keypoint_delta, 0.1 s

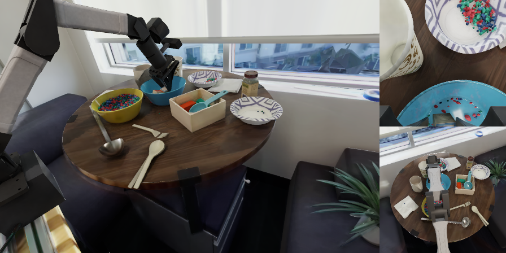R -128 298 707, 35 88 33, 68 0 -73, 41. Camera 335, -6 58 81, 100 10 0

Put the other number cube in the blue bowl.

R500496499496499504503499497
